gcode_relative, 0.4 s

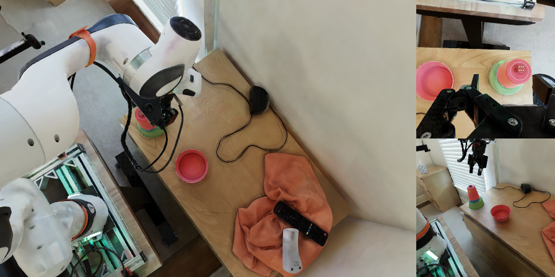R 378 128 237, -46 -4 -89, -10 99 1, 78. Camera 408 -140 1065, 9 14 -99, 85 -53 0

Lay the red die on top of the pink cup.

G91 G1 X-0.3 Y0.1 Z0.2 A0.0 B0.0 C0.0 S88.1
